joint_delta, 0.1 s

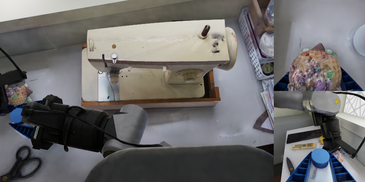R joints -20 -3 50 -101 141 -36 59, 263 283 238, 22 94 -26, 97 -23 1, 37. L joints -23 56 -21 -70 -100 -69 -14, 365 374 47, 12 -32 -94, -94 -34 0, 76. Camera 136 4 900, 26 -1 -97, -4 -100 0

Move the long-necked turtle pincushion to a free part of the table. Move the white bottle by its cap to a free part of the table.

R494494509522482526484463 L490484494533496508518475
